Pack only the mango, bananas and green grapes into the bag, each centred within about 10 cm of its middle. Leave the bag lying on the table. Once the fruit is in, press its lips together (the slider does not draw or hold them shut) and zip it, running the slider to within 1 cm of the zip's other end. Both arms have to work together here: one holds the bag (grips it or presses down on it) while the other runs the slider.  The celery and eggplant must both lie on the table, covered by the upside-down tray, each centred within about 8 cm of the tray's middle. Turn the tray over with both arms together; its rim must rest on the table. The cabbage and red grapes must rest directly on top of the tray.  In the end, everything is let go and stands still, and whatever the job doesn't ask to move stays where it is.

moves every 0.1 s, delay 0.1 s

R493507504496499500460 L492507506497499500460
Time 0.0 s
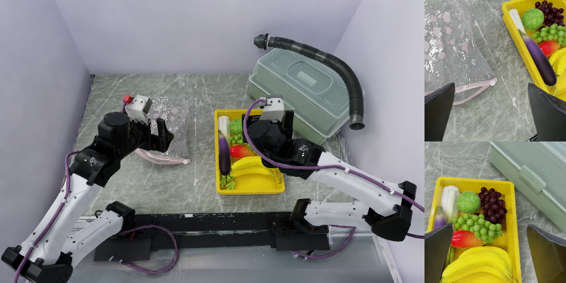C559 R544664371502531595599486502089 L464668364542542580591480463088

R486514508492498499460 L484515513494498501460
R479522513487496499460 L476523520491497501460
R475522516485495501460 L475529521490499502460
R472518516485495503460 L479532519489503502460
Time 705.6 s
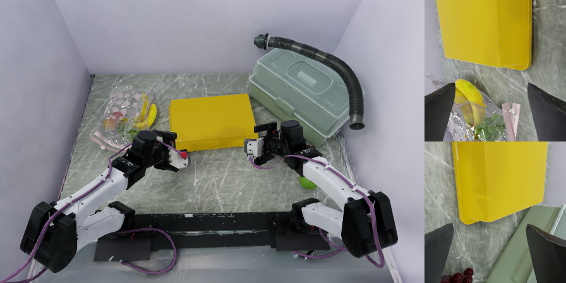C559 R545706382437555554493426567087 L466707374551556565505574433087

R501503498
R500503498
R502488498 L498486497
R504473498 L495472495
R511469495496506501500 L487462496498501496500
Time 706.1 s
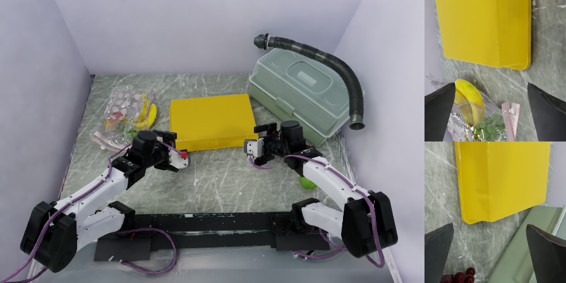C559 R546706381437557553492428569087 L466707374551557565505573432087

R516465494495511502500 L481457499496500491500
R522479489490517502500 L475474500491499486500
R526493485484522502500 L477491497486501483500
R530500484481525502500 L482501495484503480500
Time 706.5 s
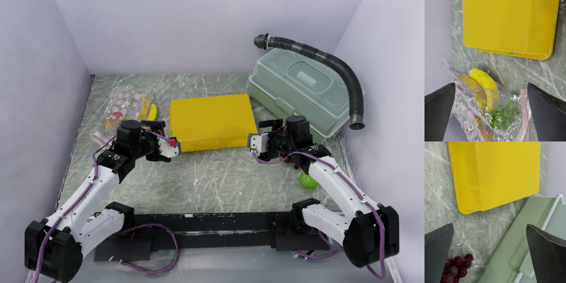C559 R550698379441559555499432573087 L457694377553552567518571432087

R533501483481527502500 L485501496484504477500
R535500483482528502500 L487497497485504474500
R535499483482528502500 L487494498486504473500
R535499482483527502500 L487492498486504472500
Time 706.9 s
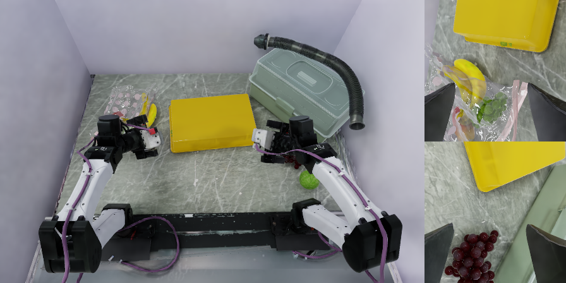C559 R558700374454569555518446583087 L447696378560548563535556424087

R535498482483527502500 L488491498487505472500
R534499481483527502500 L488492498487504471500
R533498480483527502500 L488492497487504471500
R533498480483526502500 L487491498487504471500
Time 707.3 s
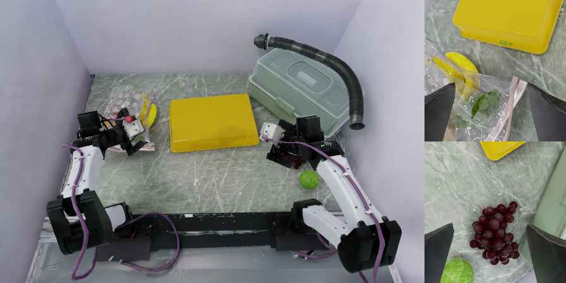C559 R568700370466578553538460583087 L439696381569540560549535420087

R533500480482526501500 L486489498488503471500
R532501479482526501500 L487489498489503472500
R531501479482526501500 L488489496489502472500
R531500478483525501500 L493489495491502476500
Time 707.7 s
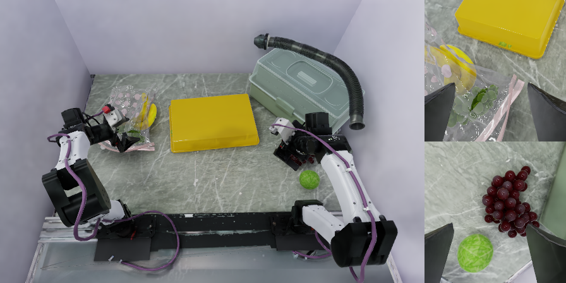C559 R576701366475585546556473579087 L432695383575531558556516419087

R531499478483525501500 L496488494493502480500
R530499478483525501500 L503488492496502485500
R530499478483525501500 L506487492499502489500
R529499479483524501500 L507489493500502492500
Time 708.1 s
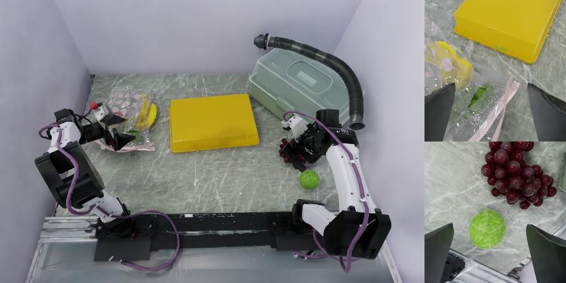C559 R585703360484592537573486567087 L429695383579524556557502418087

R526499480484521500500 L506490494500502493500
R520498483487517500500 L505490495500501494500
R517497485489514500500 L504491496501501494500
R515496487491512499500 L503492496500500495500
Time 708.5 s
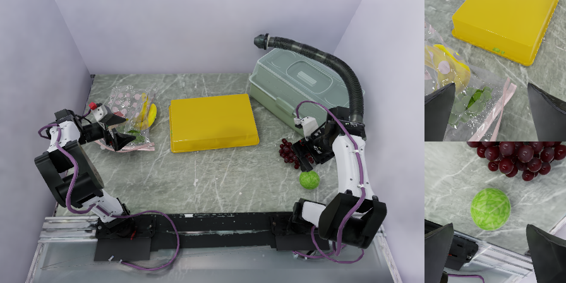C559 R593704356489596525585496552087 L430694383580522555556501417087

R514495489492511499500 L502494497500500496500
R512496490493510499500 L501496498
R511495491494509499500 L501498499
R511495491494509499500
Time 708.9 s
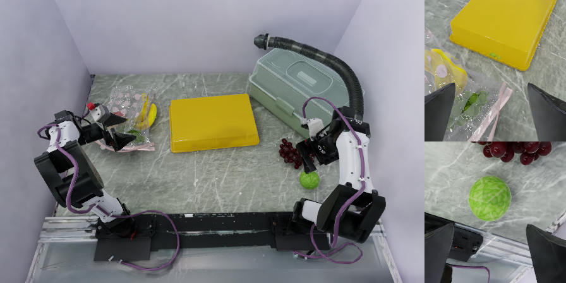C559 R597704353491598519590500544087 L430692382581518555556499417087

R511495492494509499500
R509495493495507499500
R506495494496505499500
R504495495497504498500
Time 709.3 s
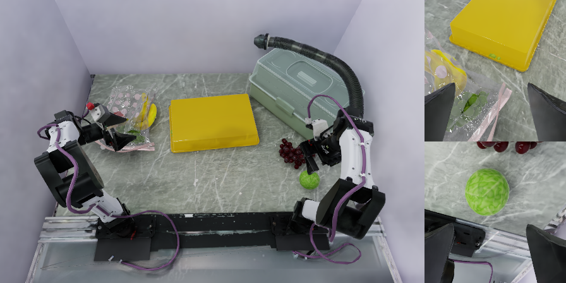C559 R599704352491598516592502539087 L430692382582518555556499417087

R503494496498503498500
R503494497498503498500
R503494497498502499500
R502495498
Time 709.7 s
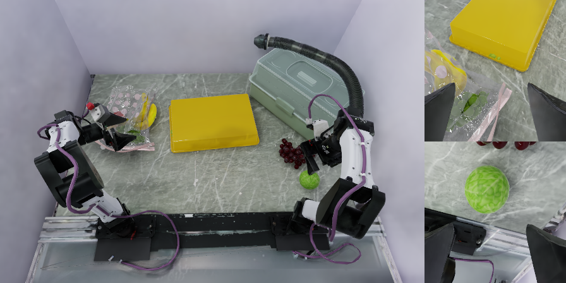C559 R599703352492599515593502537087 L430692382582518555556499417087

R501498498
R500500498
hold
hold
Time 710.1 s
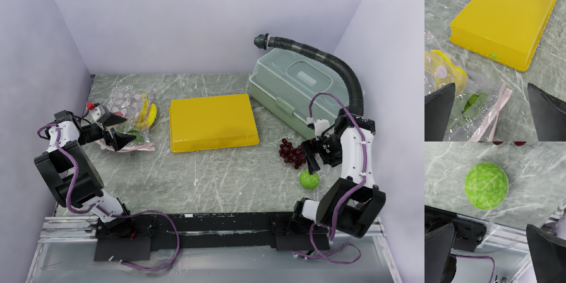C559 R599703351493599514593502536087 L430692382581518555556499417087

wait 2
R498512500
R495524500
R494535499
R493542498
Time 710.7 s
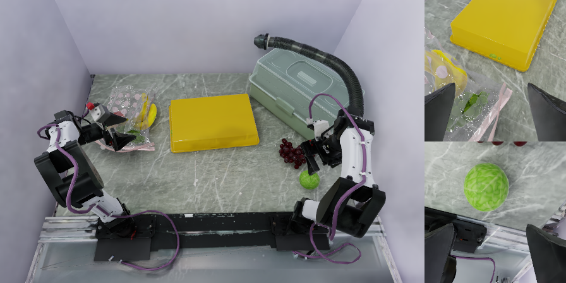C559 R599707350492599512594503535087 L430692382581518555556499417087

R495539501
R497535505504499498500
R498524506504499498500
R499522506504499498500
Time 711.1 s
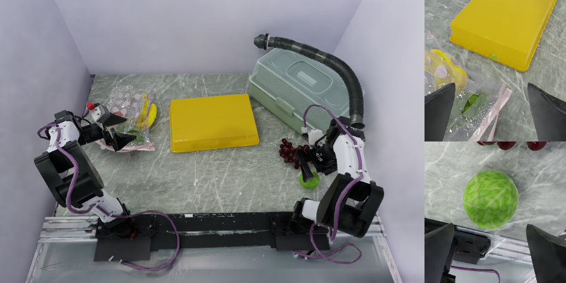C559 R598716349492599511594504535087 L430692382581518555556498417087

R499521505503499499500
R498523501
R497521500
R497518500
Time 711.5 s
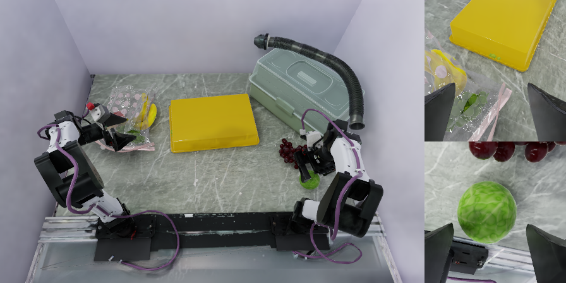C559 R598721350493599513594502534087 L430692382581518555556499417087

R497517500
R497518499
R497518498
R497518498
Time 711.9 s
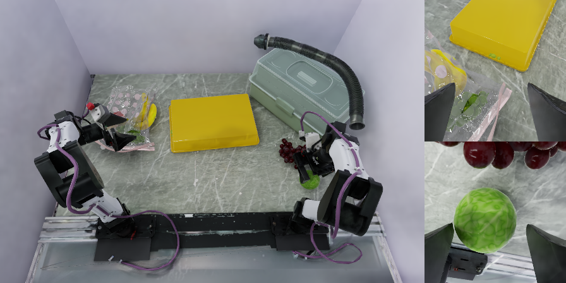C559 R598724351493599514594502534087 L430692382581518555556499417087

R497515498
R497513498
R497510498
R496509497500498500460
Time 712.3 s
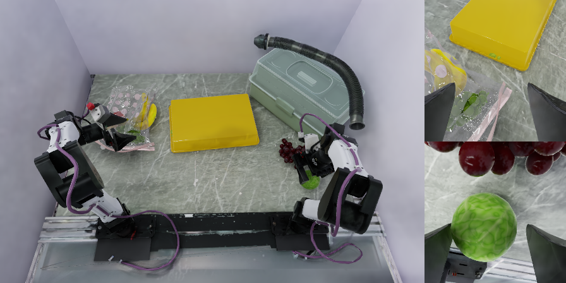C559 R598725351493599515594501534087 L430692382581518555556499417087

R496509496500498500460
R496509496499498500460
R496507496499498500460
R496507496499499501460
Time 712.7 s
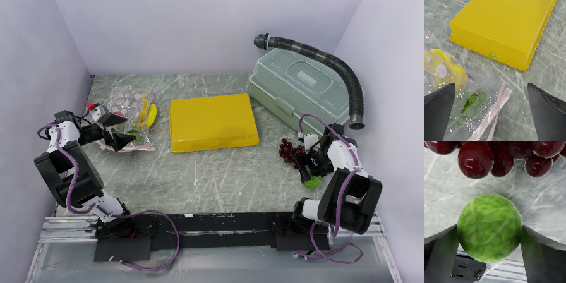C559 R598726351494599515594500535070 L430692382581518555556499417087

R496507496499499501460
R496507496
R496507496
R496507496
R496507496
R496507496
R496507496
R496507496
R496507496
R496507496
R496507496
R496492497
R496477497
R496453499
R496431503
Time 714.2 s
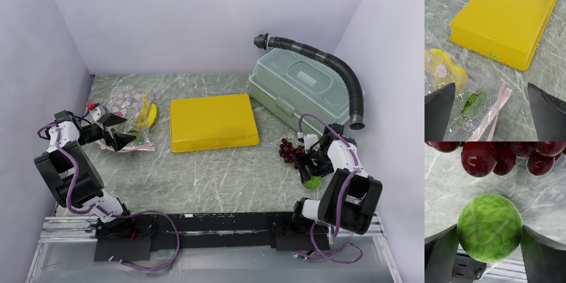C559 R598724351494599514594501535070 L430692382581518555556499417087

R484425512503498501490
R469431513501497502490
R456456510499495504490
R454475510498497504490
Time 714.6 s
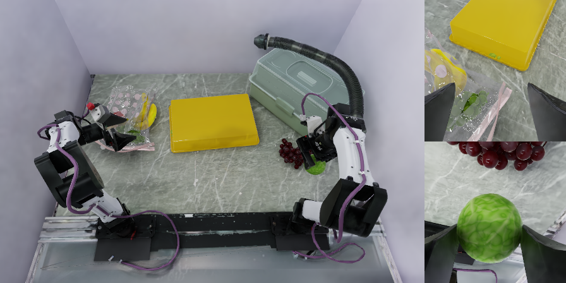C559 R594703358494598520592498540070 L430692382581518555556499417087

R456490511498499504490
R468494510499501503490
R469492517502501503490
R468490522505500503490
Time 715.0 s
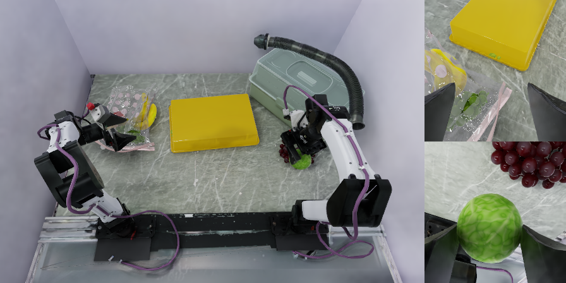C559 R580701360489598515589503545070 L430692382581518555556499417087

R461490528507498503490
R468491526507499502490
R468490528507500502490
R467490529508500503490
